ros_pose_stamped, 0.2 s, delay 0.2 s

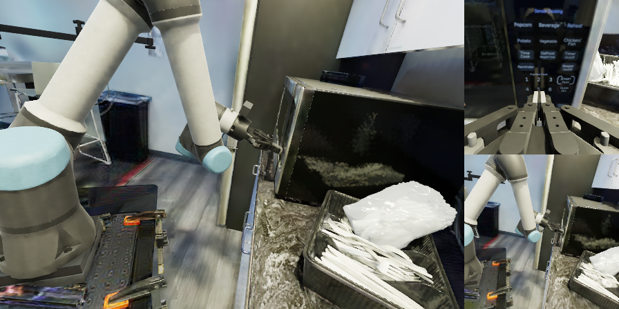R 556 140 145, 83 -43 -35, -45 -89 1, 1. Camera 221 -392 382, 31 86 -41, 95 -28 12
pose: {position: {x: 0.5562, y: 0.1397, z: 0.1453}, orientation: {x: 0.798, y: -0.189, z: 0.555, w: 0.137}}
gripper: {position: 0.0011}

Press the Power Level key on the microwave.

pose: {position: {x: 0.5552, y: 0.1479, z: 0.1330}, orientation: {x: 0.798, y: -0.189, z: 0.556, w: 0.137}}
gripper: {position: 0.0000}
